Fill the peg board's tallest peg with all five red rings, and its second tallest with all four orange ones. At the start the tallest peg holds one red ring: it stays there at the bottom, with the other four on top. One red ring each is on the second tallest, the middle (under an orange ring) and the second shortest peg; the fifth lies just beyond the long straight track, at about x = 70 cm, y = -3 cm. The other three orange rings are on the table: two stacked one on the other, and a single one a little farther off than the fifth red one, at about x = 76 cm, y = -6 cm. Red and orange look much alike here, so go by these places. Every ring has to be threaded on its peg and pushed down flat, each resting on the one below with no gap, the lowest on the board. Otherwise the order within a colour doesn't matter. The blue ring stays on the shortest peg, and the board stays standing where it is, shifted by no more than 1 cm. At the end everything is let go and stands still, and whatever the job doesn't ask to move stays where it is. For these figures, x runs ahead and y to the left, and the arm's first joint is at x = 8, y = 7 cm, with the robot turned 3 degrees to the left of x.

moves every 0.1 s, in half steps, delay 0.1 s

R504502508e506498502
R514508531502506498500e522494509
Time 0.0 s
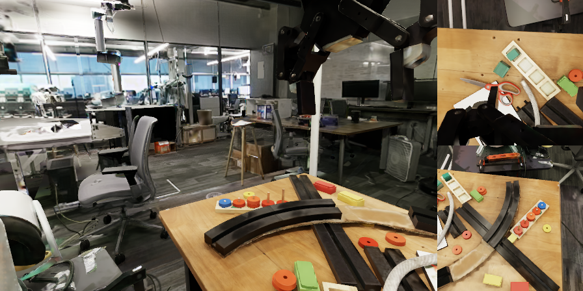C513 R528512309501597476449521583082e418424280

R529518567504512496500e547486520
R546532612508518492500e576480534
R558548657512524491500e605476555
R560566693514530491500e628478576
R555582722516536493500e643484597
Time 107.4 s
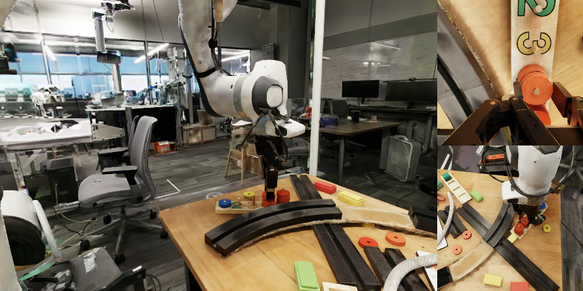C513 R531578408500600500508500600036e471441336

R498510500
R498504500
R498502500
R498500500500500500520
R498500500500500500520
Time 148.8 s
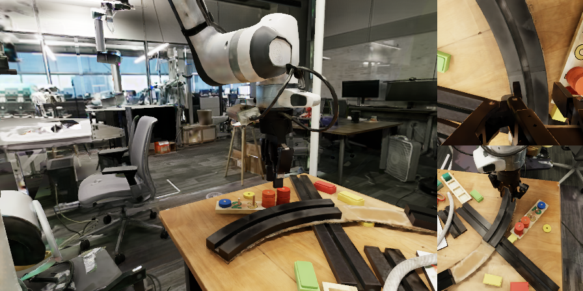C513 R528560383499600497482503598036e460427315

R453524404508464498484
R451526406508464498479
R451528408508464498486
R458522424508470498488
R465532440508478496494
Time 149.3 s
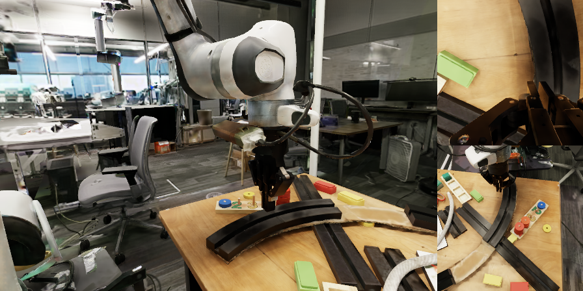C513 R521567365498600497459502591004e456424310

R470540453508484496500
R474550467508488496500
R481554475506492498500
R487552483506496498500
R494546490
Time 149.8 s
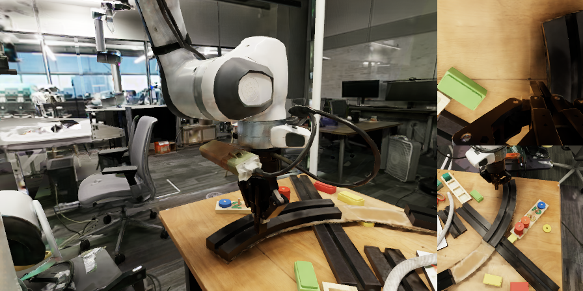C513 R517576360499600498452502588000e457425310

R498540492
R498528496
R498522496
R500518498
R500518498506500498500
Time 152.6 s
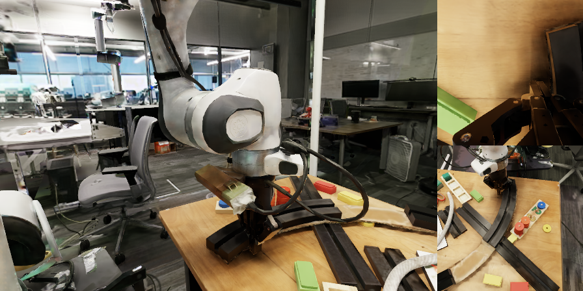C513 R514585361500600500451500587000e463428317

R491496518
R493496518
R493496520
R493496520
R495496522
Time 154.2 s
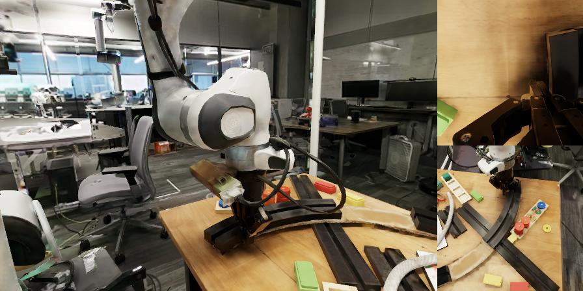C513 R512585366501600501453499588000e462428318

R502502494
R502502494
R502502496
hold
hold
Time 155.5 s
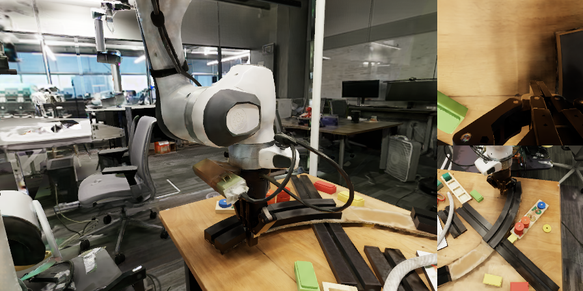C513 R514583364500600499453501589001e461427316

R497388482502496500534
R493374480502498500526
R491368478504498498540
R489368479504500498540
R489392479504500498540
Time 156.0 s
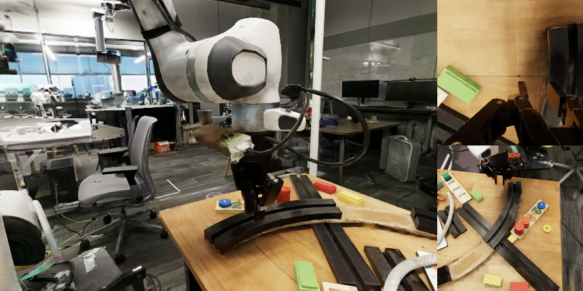C513 R514564362499600499452501588030e450422303

R489418481502500498540
R491452484502500498539
R493478488502500498531
R495494488500502498522
R495500488500502498513
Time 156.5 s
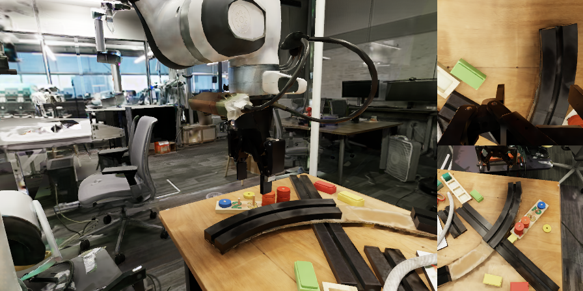C513 R513551361499600500452500588078e441421293

R496502490
R496502490
R496500492
R496498496
R498496500
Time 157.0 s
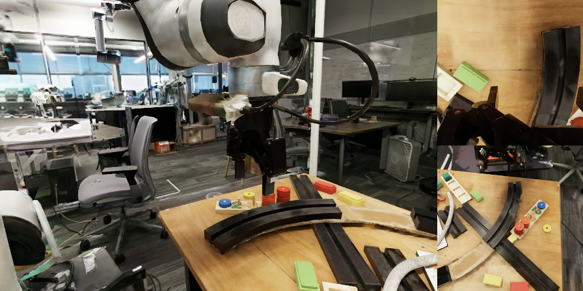C513 R513552360499600499453500588083e440421293

R498496502
hold
hold
R502502502
R502502502
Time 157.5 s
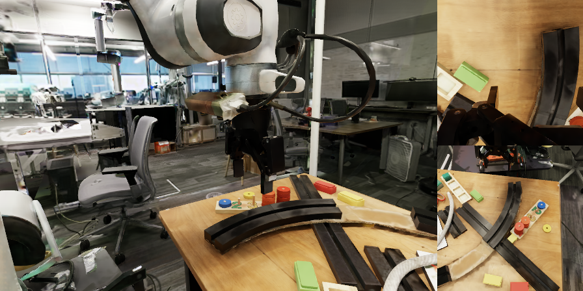C513 R512551360500600500452500588083e439421292

hold
hold
hold
hold
hold
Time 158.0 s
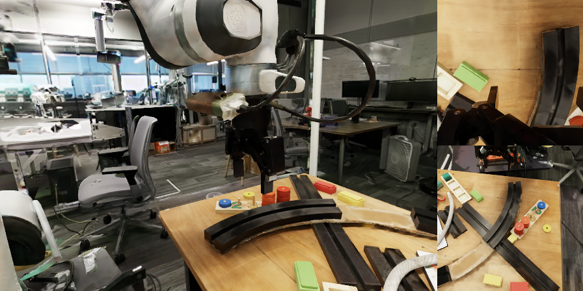C513 R513551360500600500452500588083e439421292

hold
hold
hold
hold
hold
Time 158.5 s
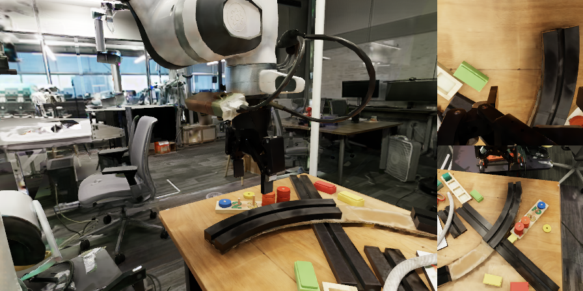C513 R513551360500600500452500588083e439421292

hold
hold
hold
hold
hold
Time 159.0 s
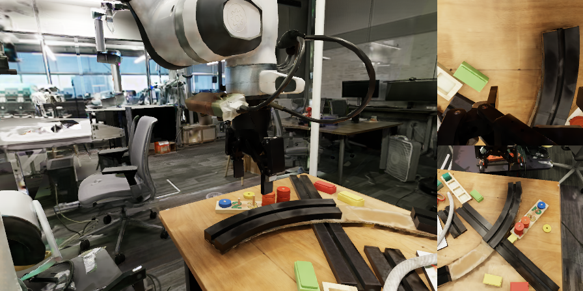C513 R513551360500600500452500588083e439421292

done
